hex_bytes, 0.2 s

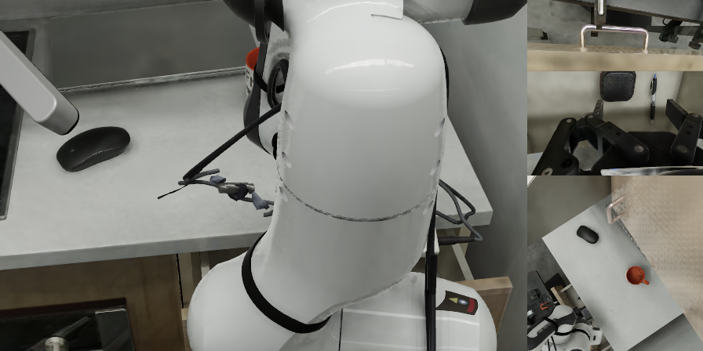R 91 857 742, -20 98 3, -97 -19 -17, 83. Camera 990, 0 67 74, 100 0 0

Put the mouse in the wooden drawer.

75F8BC61A79C78B668001
